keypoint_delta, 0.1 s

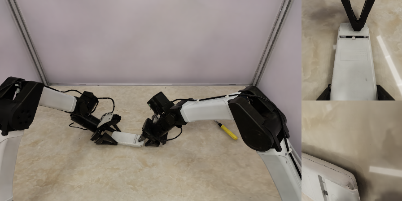R -29 649 513, -58 81 9, 79 58 -20, 28. L -143 657 541, 80 59 -13, -15 -1 -99, 54. Camera 670, 0 65 76, 100 0 0

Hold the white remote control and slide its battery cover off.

R513506494545538491547516490 L500500500506500540494500460
